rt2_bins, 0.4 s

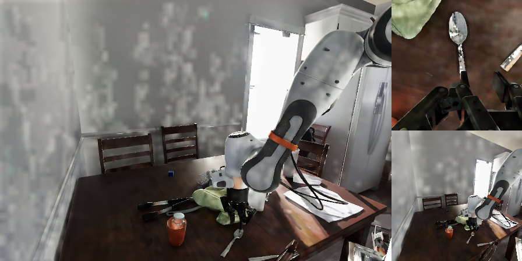R 431 -12 107, -2 -11 -99, -99 13 1, 37. Camera 185 571 588, 60 -77 -22, -79 -62 3

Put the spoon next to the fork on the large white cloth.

0 130 125 104 127 128 131 150
